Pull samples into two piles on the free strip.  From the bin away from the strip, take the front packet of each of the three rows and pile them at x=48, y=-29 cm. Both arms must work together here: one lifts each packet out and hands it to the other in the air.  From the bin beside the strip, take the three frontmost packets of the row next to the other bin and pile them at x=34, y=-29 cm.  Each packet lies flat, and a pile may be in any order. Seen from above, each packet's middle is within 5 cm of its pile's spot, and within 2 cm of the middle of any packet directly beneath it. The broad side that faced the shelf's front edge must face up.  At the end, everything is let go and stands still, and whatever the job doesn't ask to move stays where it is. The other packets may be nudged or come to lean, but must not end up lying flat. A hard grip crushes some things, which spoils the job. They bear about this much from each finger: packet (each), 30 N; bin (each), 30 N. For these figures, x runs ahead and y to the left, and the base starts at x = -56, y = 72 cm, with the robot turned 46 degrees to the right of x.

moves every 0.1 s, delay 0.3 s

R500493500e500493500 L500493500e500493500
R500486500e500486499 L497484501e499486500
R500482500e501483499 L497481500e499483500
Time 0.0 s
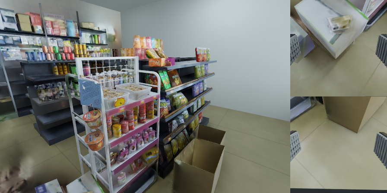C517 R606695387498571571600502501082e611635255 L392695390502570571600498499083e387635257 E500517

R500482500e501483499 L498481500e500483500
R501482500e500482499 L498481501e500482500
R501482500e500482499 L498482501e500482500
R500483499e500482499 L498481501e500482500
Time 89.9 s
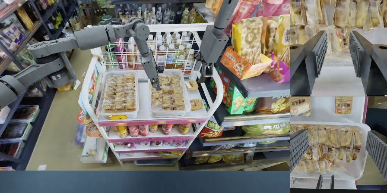C552 R554608363498600500503500400067e620518332 L511633370531595500500500400027e422558335 E500552

L500503495502500500480
L501506491503500500480
L501511484505500501489
L501514480507499501507
L500516479506500500507
L500518481506500500505
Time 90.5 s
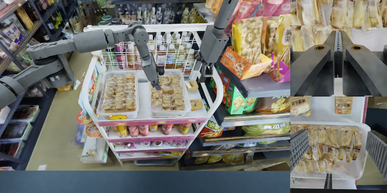C552 R554608363498600500503500400067e620518332 L512635368531595504501504400000e420561335 E500552

L500522489504500500500
L500525495
L499526498
L499526499
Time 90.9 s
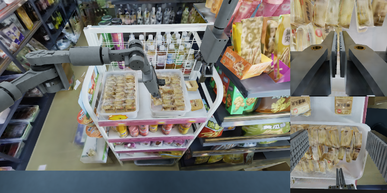C552 R554608363498600500503500400067e620518332 L512642360531594513501513401003e415566335 E500552

L499523499
L499520499e502505497
L500516500e503501499
L499512503
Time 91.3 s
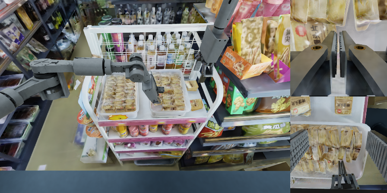C552 R554608363498600500503500400067e620518332 L512653359531594514501514401003e415572333 E500552

L499506505
L499502506
L500500506
L500500506
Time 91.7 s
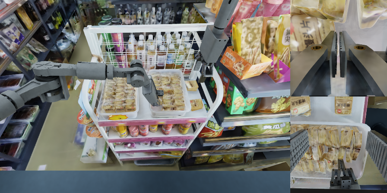C552 R554608363498600500503500400067e620518332 L512659360531594514501514401003e416573332 E500552

L500500507
L500500507
L500498504
L500496503e501491503
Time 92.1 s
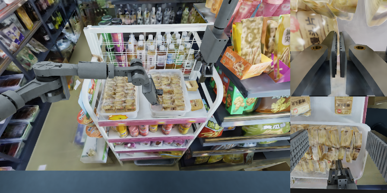C552 R554608363498600500503500400067e620518332 L512660362531594513501514401003e416573331 E500552

L500492500e500488505
L499487498
L500479498
L501473498
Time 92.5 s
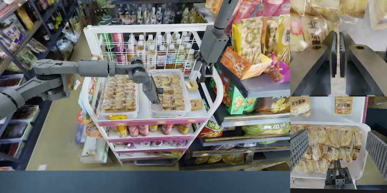C552 R554608363498600500503500400067e620518332 L512659364531594513501513401003e417571332 E500552

L500469501
L500467502
L500467507497500500523
L500468511494501500523
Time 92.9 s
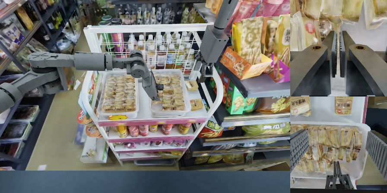C552 R554608363498600500503500400067e620518332 L511651364530594514501514401003e416567334 E500552

L499470514493500499515
L499472516493500499500
L500487511495501500500
L501500506
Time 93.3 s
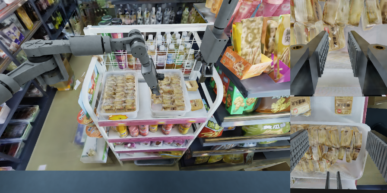C552 R554608363498600500503500400067e620518332 L511638365530595508500509400023e417558336 E500552

L500507502
L500508500
L500505499
hold
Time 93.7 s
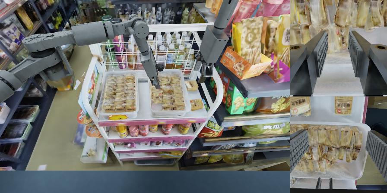C552 R554608363498600500503500400067e620518332 L511631371531595501500502400025e421554336 E500552

hold
hold
L502505500499501500500
L504509500
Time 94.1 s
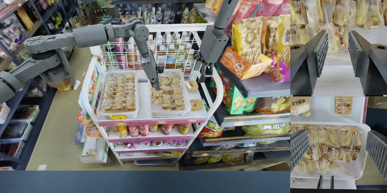C552 R554608363498600500503500400067e620518332 L511633370531595501499501400025e421555336 E500552

L507514499500503500500
L509519499500505500500
L507518499499503500500
L505516499499502500500
L502513499
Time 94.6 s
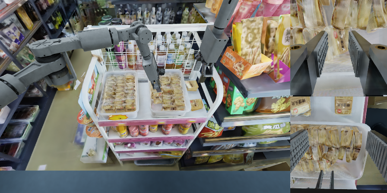C552 R554608363498600500503500400067e620518332 L513638370531595499495501400025e425558334 E500552

L500510499
L500507500
L500505499
L500503502
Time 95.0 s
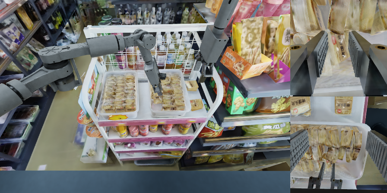C552 R554608363498600500503500400067e620518332 L515644370531595498492500400025e429561332 E500552

L500502506e506494499
L500507503e505496499
L498513501
L498516496
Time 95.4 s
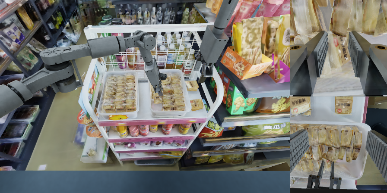C552 R554608363498600500503500400067e620518332 L516645371532595498492500400025e430561331 E500552

L499521492
L499520494500499501489
L498520495500499501489
L499519496499500500493
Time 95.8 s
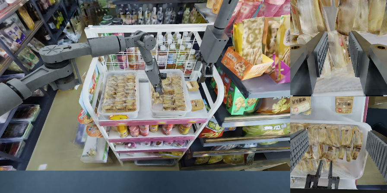C552 R554608363498600500503500400067e620518332 L516645372533594499492502400025e430560331 E500552

L499519498
L499519498
L499519499
L500519497
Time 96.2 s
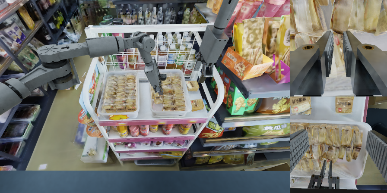C552 R554608363498600500503500400067e620518332 L516645371533594499492502400012e428560332 E500552

L501518497
L500519498
L500519498
L500519498
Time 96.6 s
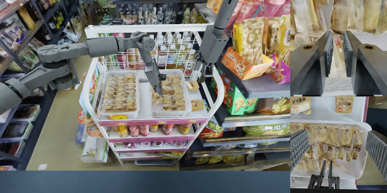C552 R554608363498600500503500400067e620518332 L516645371533594499492502400012e428560332 E500552

L500519497
L500519497
L500519498
L499519499
L499520498
L500518498
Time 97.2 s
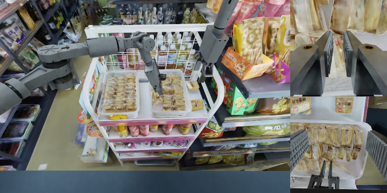C552 R554608363498600500503500400067e620518332 L516645371533594499492502400012e428560332 E500552

L500519497
L499518498
L499519498
L500518498
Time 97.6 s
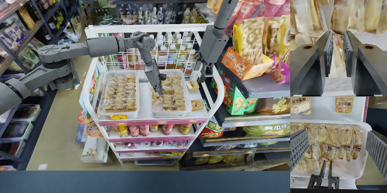C552 R554608363498600500503500400067e620518332 L516645371533594499492502400013e429560332 E500552

L499519498
L499520497
L501518496
L500519497
L499518498
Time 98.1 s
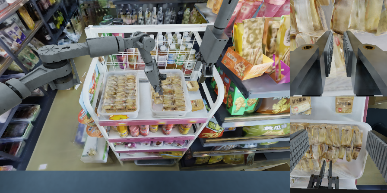C552 R554608363498600500503500400067e620518332 L516645371533594499492502400013e429560332 E500552

L499519499
L500519497
L500517497
L500519497
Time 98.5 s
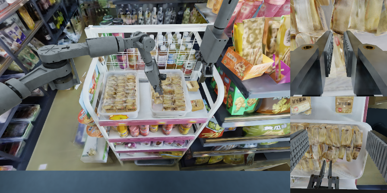C552 R554608363498600500503500400067e620518332 L516645371533594499492502400013e428560332 E500552

L500519496
L499519498
L500519497
L499519498
L498514498
L499507499
L498501499
L498493499
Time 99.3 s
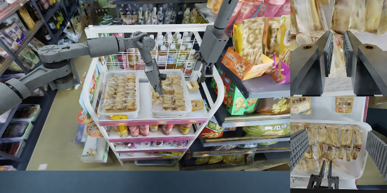C552 R554608363498600500503500400067e620518332 L516645371533594499492502400013e429560332 E500552

L498486499
L497484500
L496477501500499500513
L494471502500499500513
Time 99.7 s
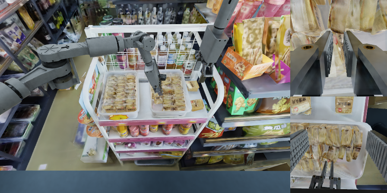C552 R554608363498600500503500400067e620518332 L515645369532595497491500400013e428559333 E500552

L495473502501500500509
L494476502
L496492501
L499506501
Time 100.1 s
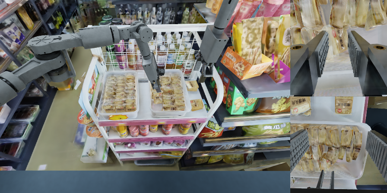C552 R554608363498600500503500400067e620518332 L512636370530595498493500400024e425554335 E500552

L499508500
L500506500
L501503500
hold
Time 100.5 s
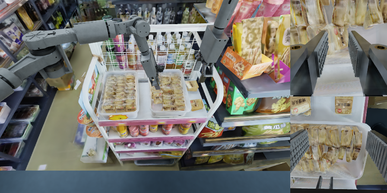C552 R554608363498600500503500400067e620518332 L511633370531595498493500400025e422552336 E500552

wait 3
L500506500
L500512499
L500519498500499500500
L500523498
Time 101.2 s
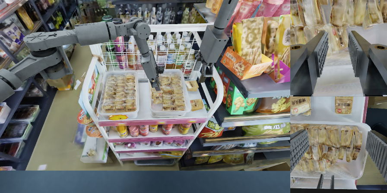C552 R554608363498600500503500400067e620518332 L511634370531595498493500400025e423553336 E500552

L499520498
L499516499
L500511500
L500507499
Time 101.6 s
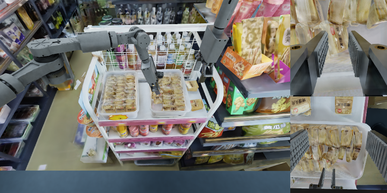C552 R554608363498600500503500400067e620518332 L511642369531595499494501400025e423557335 E500552

L500503504
L500502509
L501500506
hold
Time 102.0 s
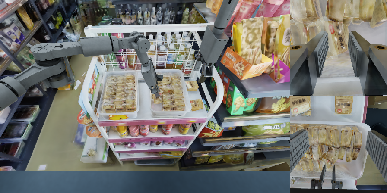C552 R554608363498600500503500400067e620518332 L511646370531595499494501400025e423560334 E500552

hold
hold
L500502499
L501503498
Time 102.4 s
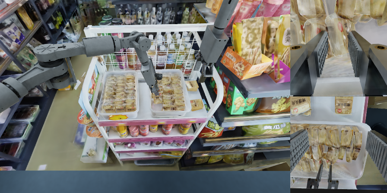C552 R554608363498600500503500400067e620518332 L511647372531595499494501400025e425560333 E500552

L501506497
L501508497
L501509496
L501510495
L500509495
L500506497
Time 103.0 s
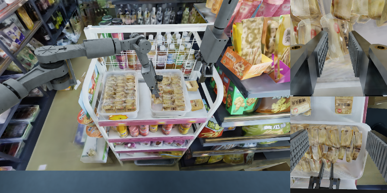C552 R554608363498600500503500400067e620518332 L511649371531595499494501400025e425561333 E500552

L500503498499499500490
L500501498500499500490
L501500498500500500493e499495502
Le500495502
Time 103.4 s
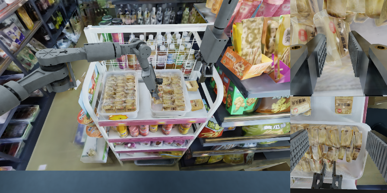C552 R554608363498600500503500400067e620518332 L512652369531595499494501400025e425563333 E500552

hold
hold
hold
R499499500 L499499500
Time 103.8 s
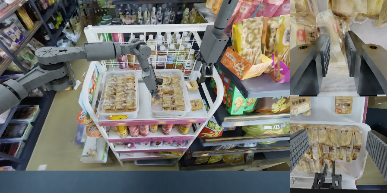C552 R554608363498600500503500400067e620518332 L512652369531595499495500400017e425562333 E500552

R498499501500500501500 L498498501
R495500501500500503500 L497494501
R493499501500500504500 L497490501
R493499500499500504500 L497481501
R493499501499501505500 L498474501
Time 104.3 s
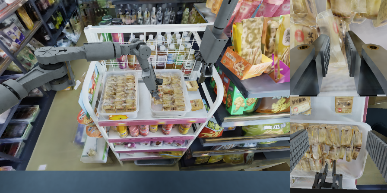C552 R553608363497600501503501400067e621518332 L511652369531595498494500400017e424561333 E500552

R492499501500501505500 L499465501
R493499501500500504500 L500458501500499499500
R493499500500500504500 L500461501498493497500
R492499500500500504500 L500467499496488495500
